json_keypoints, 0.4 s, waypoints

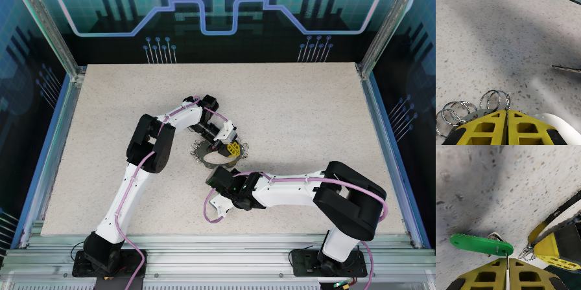R 243 -58 43, 61 1 -79, 56 71 44, 3. L 354 -59 17, -47 -78 -43, -86 51 1, 3. Camera -159 -2 953, 50 1 -86, 0 -100 -1
{"right": {"points": [170.4, -59.7, 138.1, 236.9, -66.5, 37.8, 249.8, -50.1, 47.9]}, "left": {"points": [410.0, 33.9, 68.0, 344.3, -53.3, 17.0, 363.7, -65.0, 16.9]}}

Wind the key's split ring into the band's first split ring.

{"right": {"points": [147.8, -53.6, 166.7, 223.1, -56.8, 72.8, 233.9, -43.5, 83.1]}, "left": {"points": [410.0, 33.8, 68.1, 345.4, -54.1, 17.2, 362.6, -64.4, 17.1]}}
